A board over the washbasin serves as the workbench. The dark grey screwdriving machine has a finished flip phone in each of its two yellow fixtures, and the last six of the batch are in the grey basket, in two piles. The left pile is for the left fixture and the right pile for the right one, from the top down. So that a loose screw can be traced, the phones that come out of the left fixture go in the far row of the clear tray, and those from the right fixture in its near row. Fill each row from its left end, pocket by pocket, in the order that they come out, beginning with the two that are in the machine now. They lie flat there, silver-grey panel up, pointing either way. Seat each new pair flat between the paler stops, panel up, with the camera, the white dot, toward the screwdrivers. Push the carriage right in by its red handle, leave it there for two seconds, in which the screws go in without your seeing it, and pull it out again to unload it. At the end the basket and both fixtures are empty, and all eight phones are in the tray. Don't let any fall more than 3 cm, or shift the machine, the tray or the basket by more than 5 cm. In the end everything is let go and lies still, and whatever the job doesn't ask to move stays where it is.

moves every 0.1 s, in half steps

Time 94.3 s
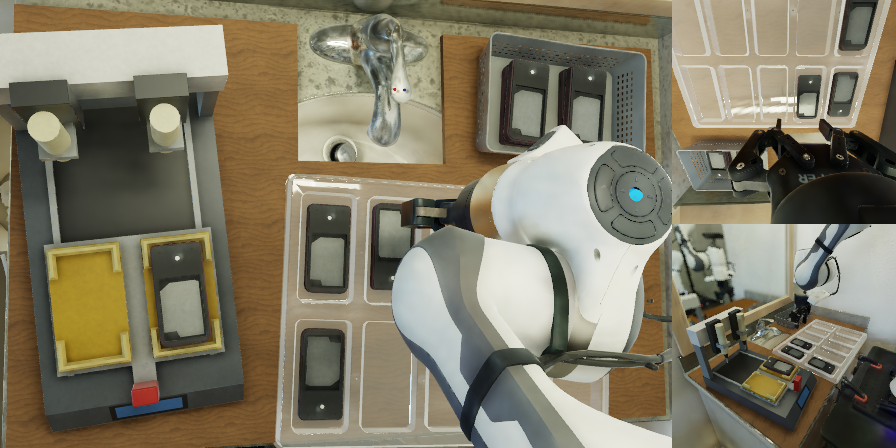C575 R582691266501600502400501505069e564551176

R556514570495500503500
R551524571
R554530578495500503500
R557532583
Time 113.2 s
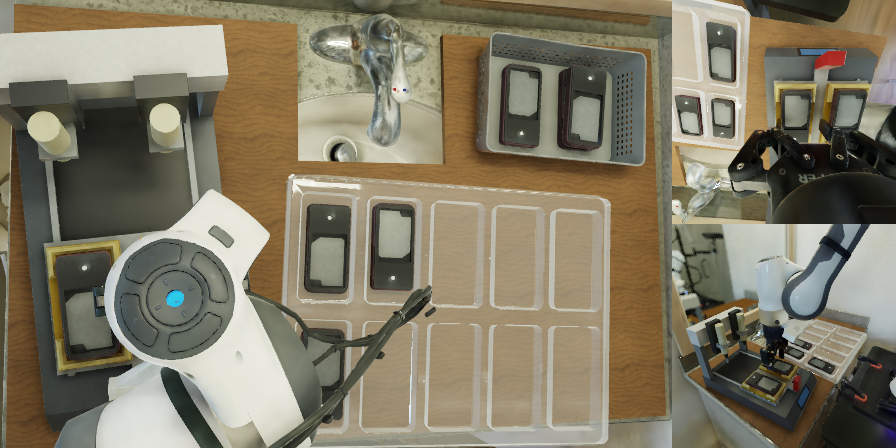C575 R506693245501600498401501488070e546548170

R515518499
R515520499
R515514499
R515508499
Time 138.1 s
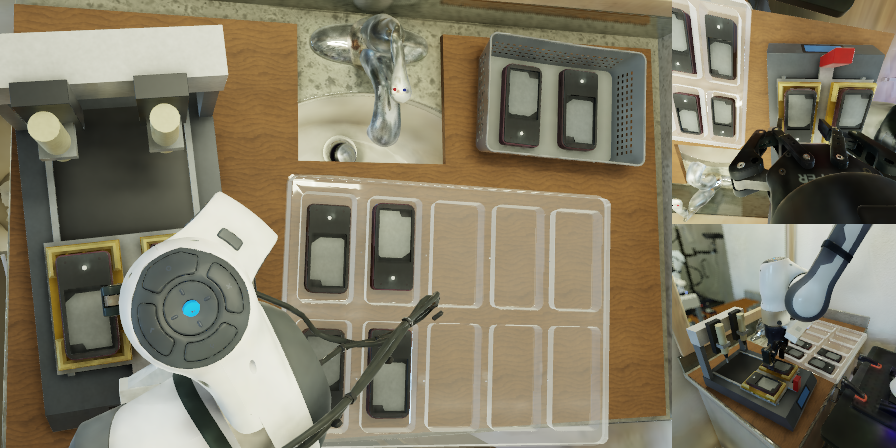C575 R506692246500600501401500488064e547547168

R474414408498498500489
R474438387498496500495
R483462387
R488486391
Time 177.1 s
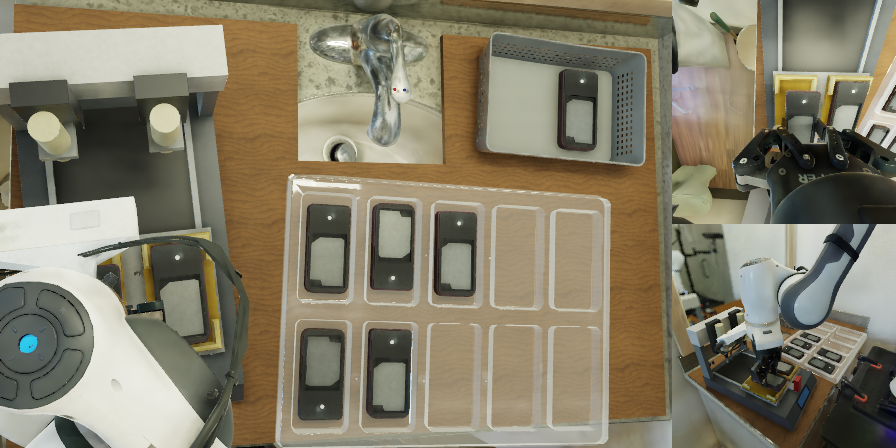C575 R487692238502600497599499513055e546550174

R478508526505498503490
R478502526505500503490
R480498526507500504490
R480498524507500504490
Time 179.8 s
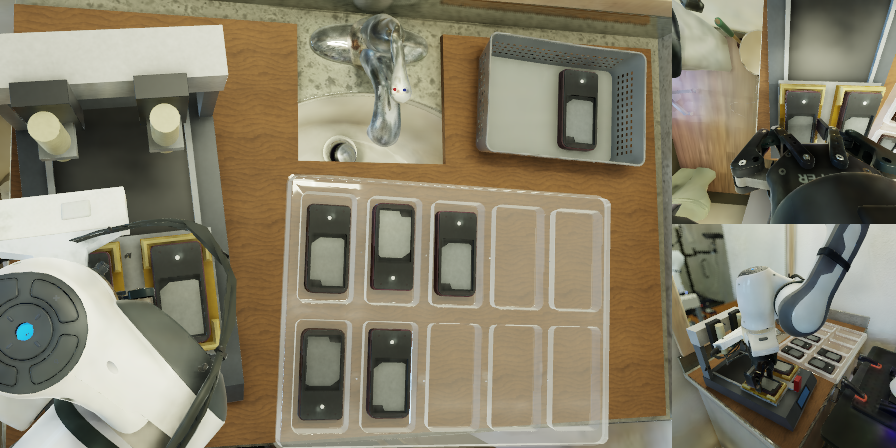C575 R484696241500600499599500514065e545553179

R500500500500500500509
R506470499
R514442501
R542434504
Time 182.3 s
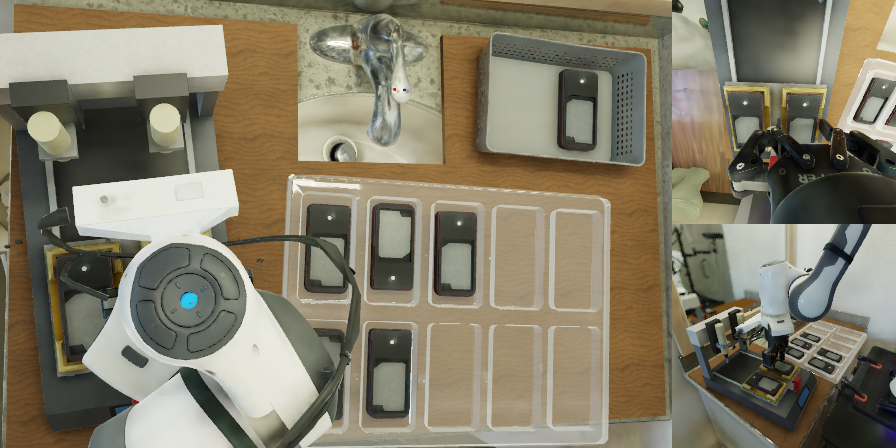C575 R507695245500600499599500514070e553549175

R508502494
R504502493
R501500494
R499498496
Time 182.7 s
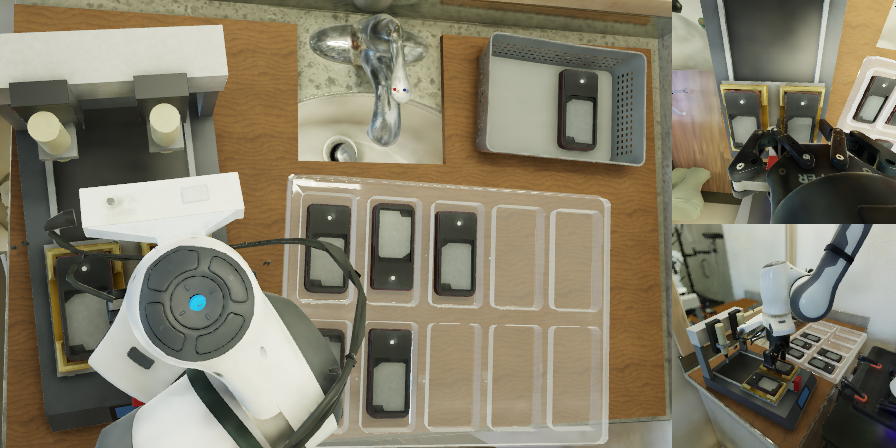C575 R508696245500600499599500514070e553549175

hold
hold
hold
hold
hold
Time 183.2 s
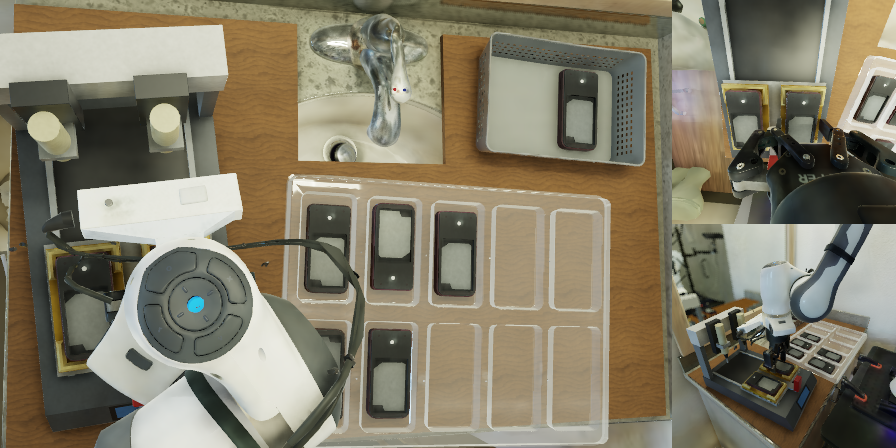C575 R507696245500600499599500514070e553549175

R502498500500502498460
R502500500500502498460
R502498500500500498460
R502498500500500500460
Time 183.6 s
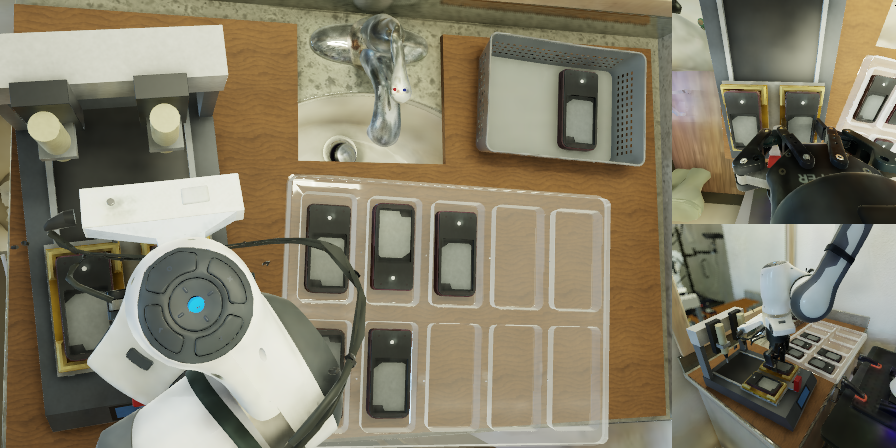C575 R507696245500600499599500513054e553549175

R500476500500506500460
R500454500500514500460
R505438497500530500460
R512428494500544498490
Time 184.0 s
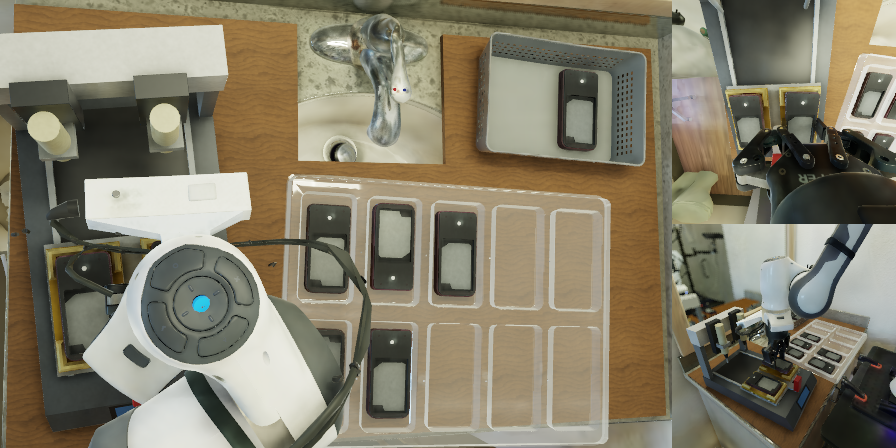C575 R507691246499600500600501505054e553548171

R530436486498552498490
R542446479498556498490
R555464474498558498490
R560474471498558500490
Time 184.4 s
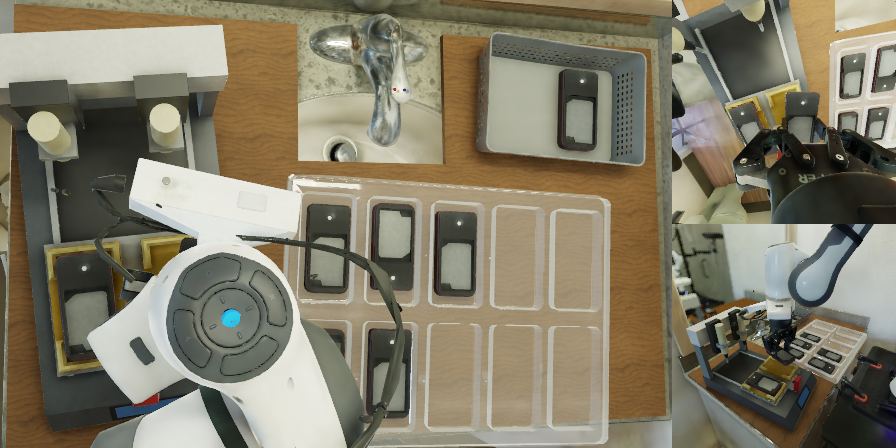C575 R512684245500600501597501477054e550544161

R562484469496558499490
R562490471496558499490
R562494473498560500490
R561498475498560502490
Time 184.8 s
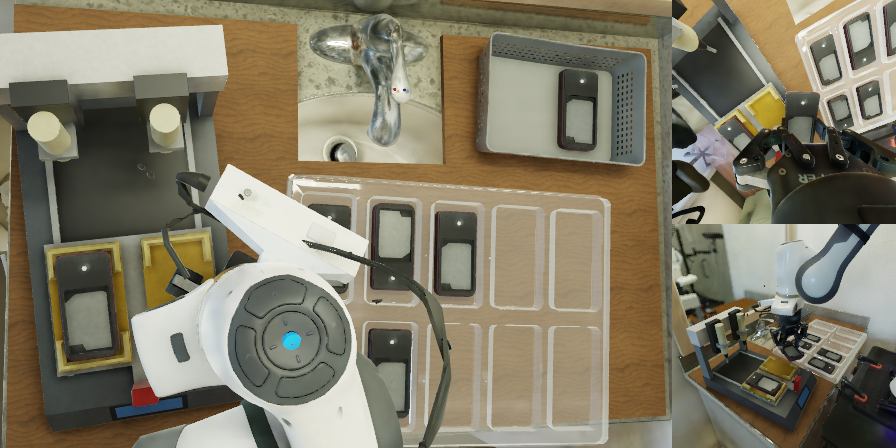C575 R520684241501600500589500453054e549543156

R559500476500560502490
R558502478500560502490
R558502480502558502490
R557502482502558502490
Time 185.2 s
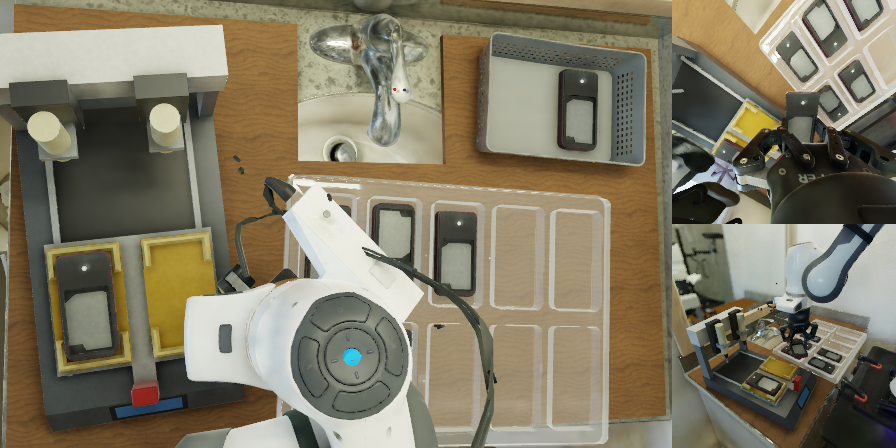C575 R530685237501600499568499427054e549542152

R557502484502558502490
R555502484502560502490
R555502484502560502490
R555502484502560502490
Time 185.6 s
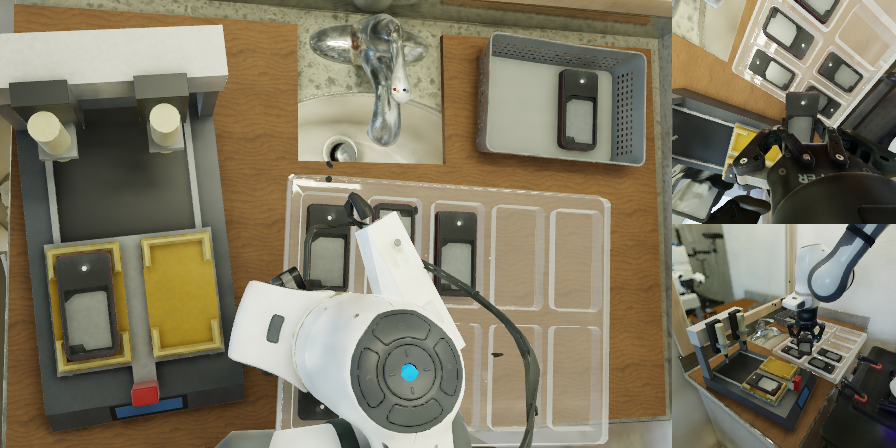C575 R539686235501600499544498410054e549542149

R555502484504558501490
R555502486504558501490
R555502486504558501490
R555502486502560502490
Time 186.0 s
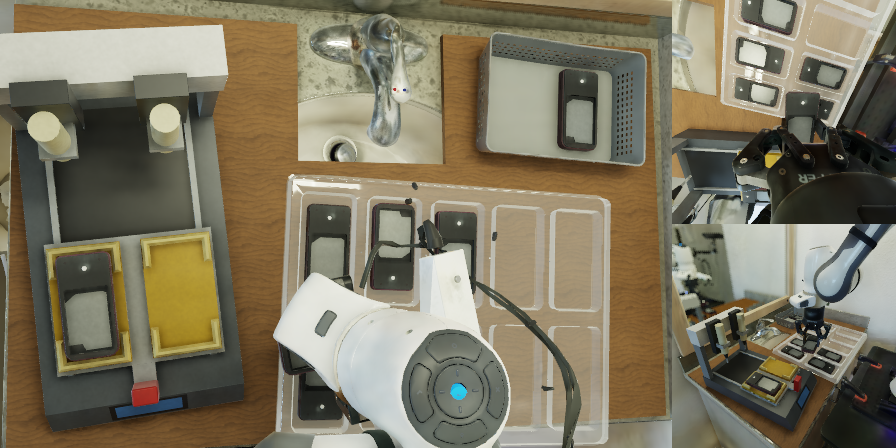C575 R548688232501600499516499401054e549542147

R556502486502560502490
R556502486502560502490
R556502486503558503490
R555502486503558503490
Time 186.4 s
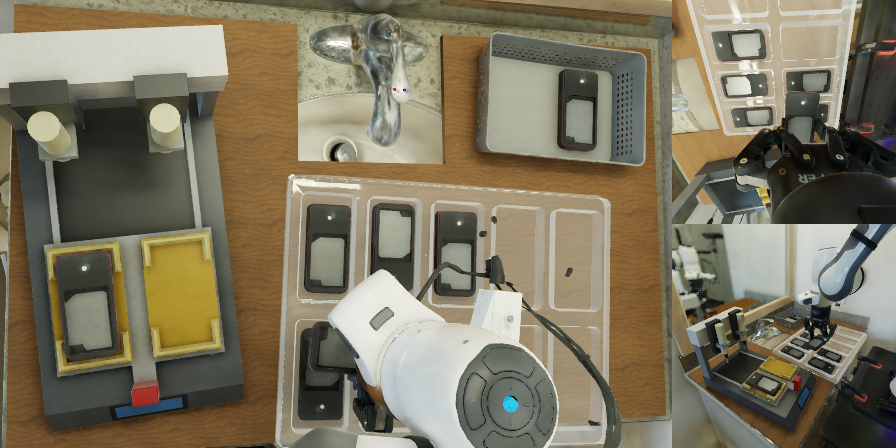C575 R557689229501600499486499401054e549542147

R555504486503558503490
R555504486502560500490
R556504486502560500490
R556502486502558500490
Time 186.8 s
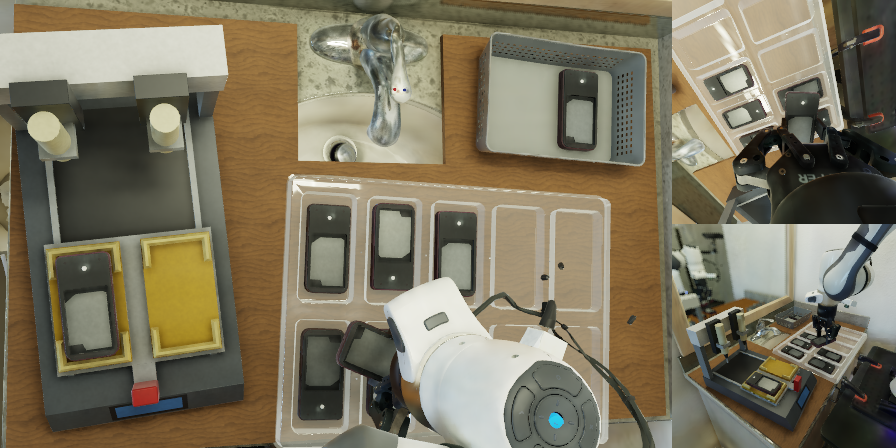C575 R565690226501600499457499409054e549542147

R556502486502558500490
R556504486504558501490
R556504486503558503490
R556506486502558502490
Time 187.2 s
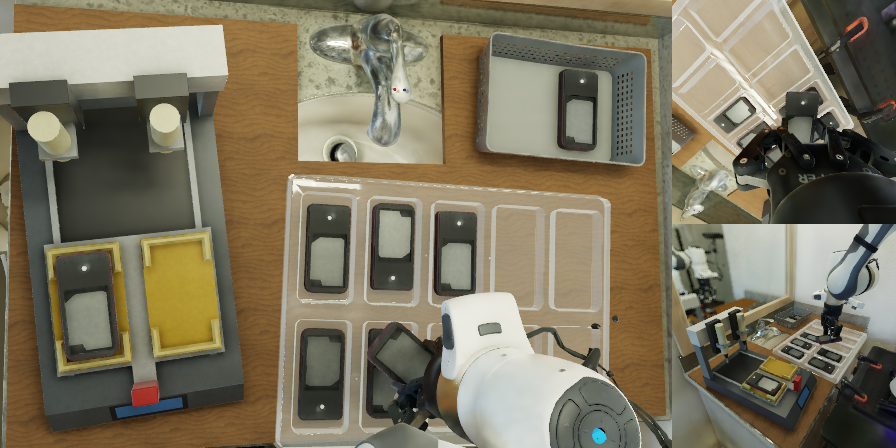C575 R573691224501600499436500423054e550542147

R556508488502560502490
R556510490502560502490
R554516490502558502490
R552522489502558502490
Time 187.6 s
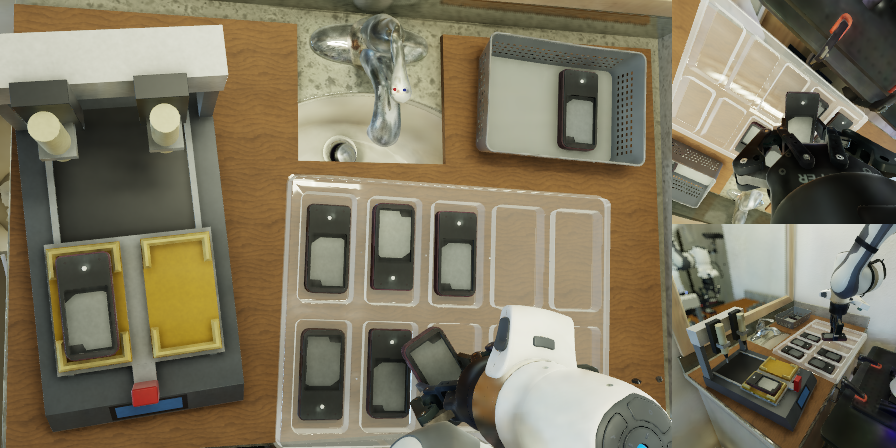C575 R581692221501600500416501446054e551542148

R550530489502556502490
R549536491502556502490
R545544494500556502490
R538548494499556504490
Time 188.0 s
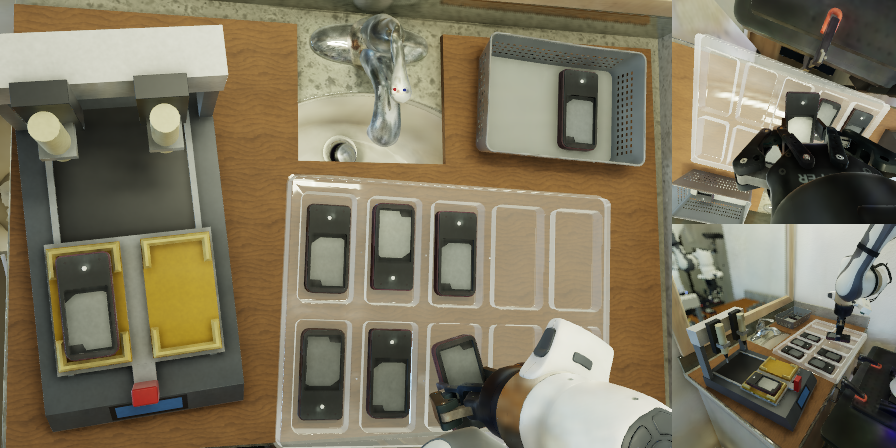C575 R590696218502600500403502476054e557542152

R522540501501540504490
R513542507501534504490
R506540512501530504490
R505538513501530504490
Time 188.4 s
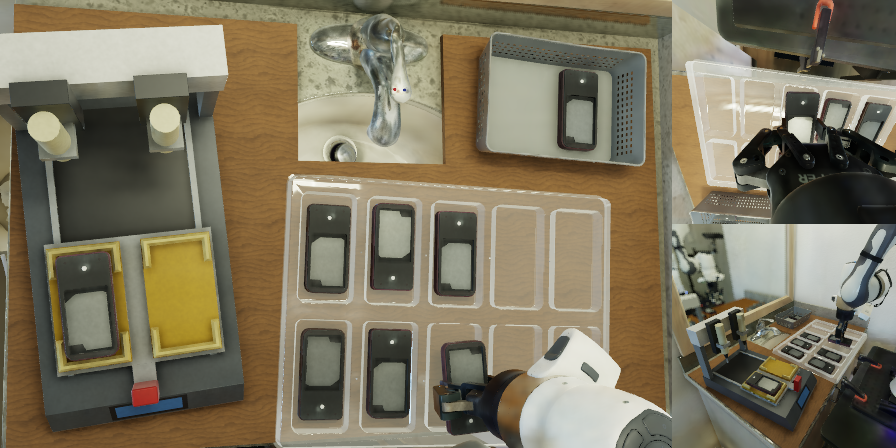C575 R592701216502600500400502493054e563543156

R505534513501524504490
R507530514501516504490
R507528514501508504490
R505528515501504504490
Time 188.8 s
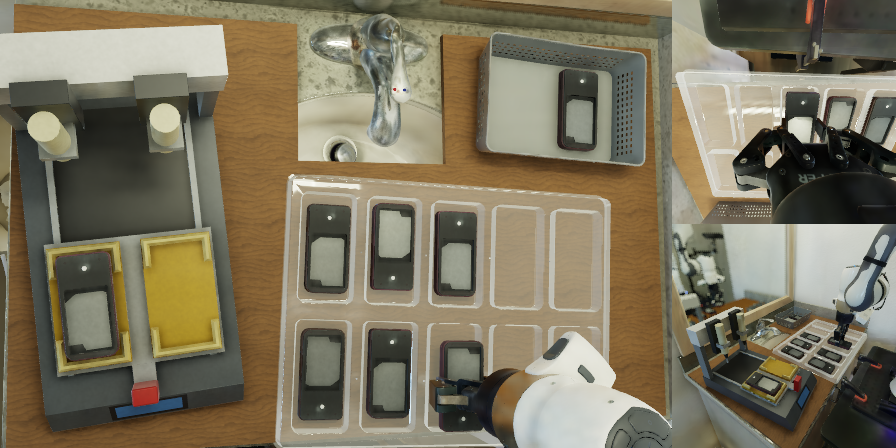C575 R593705216502600500400502502054e570545159

R503528515
R501528515
R501524515
R500518516
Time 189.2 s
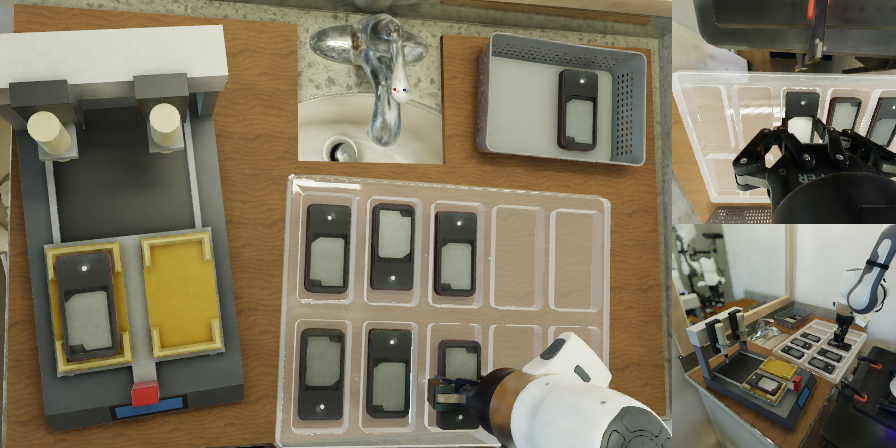C575 R593708216501600500400501503054e574546161

R501512515
R501508515
R501506513
R501506513
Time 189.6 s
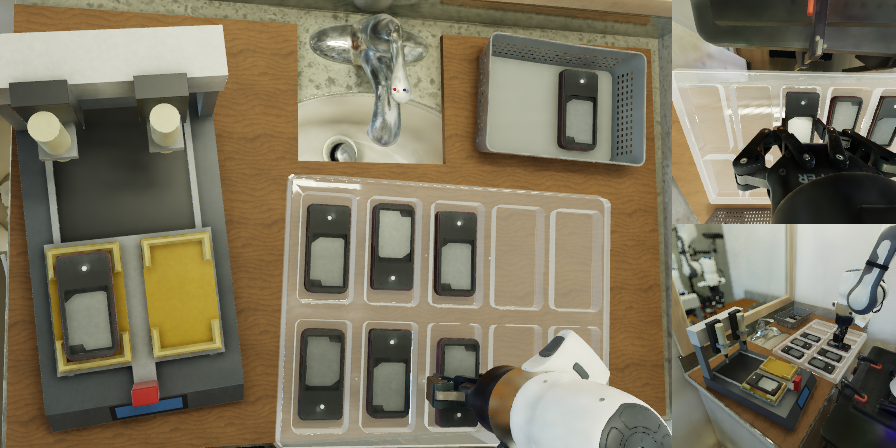C575 R593708217501600500400501503054e575547162

R502506511
R500506508
R501504504
hold
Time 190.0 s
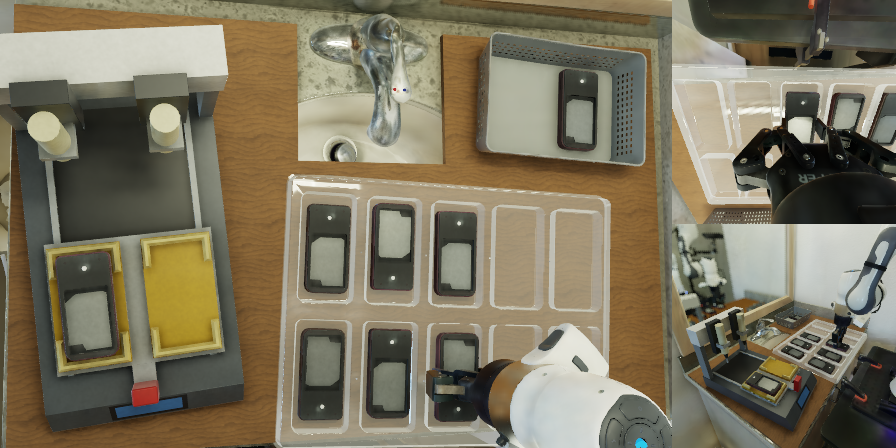C575 R593709218500600500400500503054e576547163

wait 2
R501498496
R501498496
R501498496
R501498496
R501498496
R501498496
R501498496498500500514
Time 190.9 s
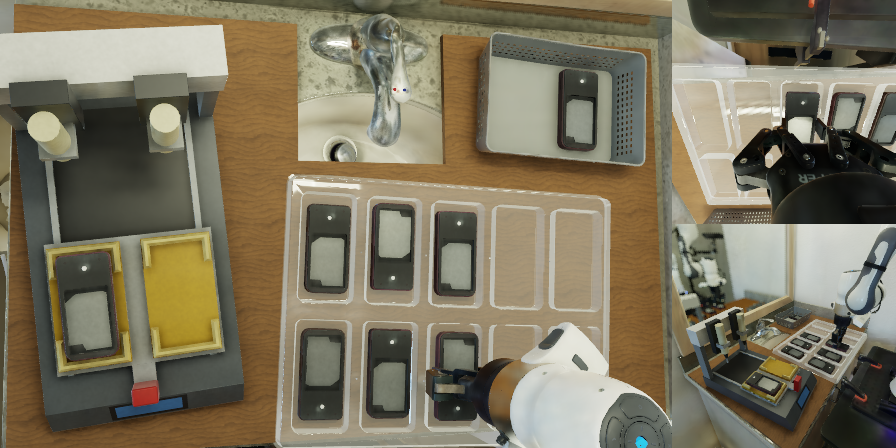C575 R593709218500600500400500503054e577547163

R501498496498500500512
R501498496498500500512
R501498496500500500506
R502468498
